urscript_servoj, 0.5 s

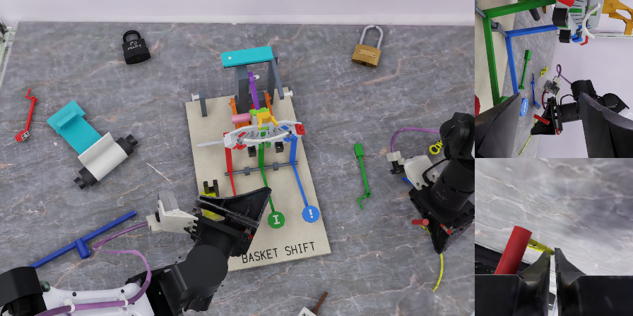R joints -9 111 67 -65 -4 -39, 225 -350 30, -30 12 -95, 46 -85 -25, 4. L joints -63 93 27 51 -41 -94, 264 -18 141, 92 -34 -21, 15 -17 97, 60. Camera 5 6 868, 42 1 -91, 0 -100 -1
servoj([-0.1623, 1.9370, 1.1706, -1.1334, -0.0648, -0.6876]) # right
rq_move(242) # right
servoj([-1.0946, 1.6268, 0.4776, 0.8829, -0.7180, -1.6388]) # left
rq_move(82) # left

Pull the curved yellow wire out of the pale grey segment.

servoj([-0.1876, 1.9615, 1.1471, -1.2313, 0.0614, -0.7526]) # right
rq_move(255) # right
